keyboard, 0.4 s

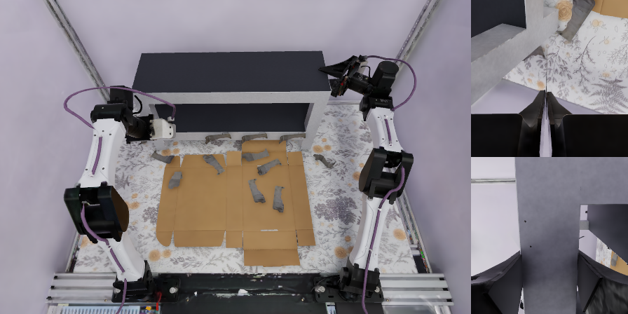R 269 672 727, -81 -1 59, -1 100 0, 50. L -326 767 565, 19 89 42, 2 42 -91, 2. Camera 977, -2 85 52, 100 2 0

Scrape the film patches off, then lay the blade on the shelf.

R> x42 L> a18 f14 s7 i4 q7 l14 x2
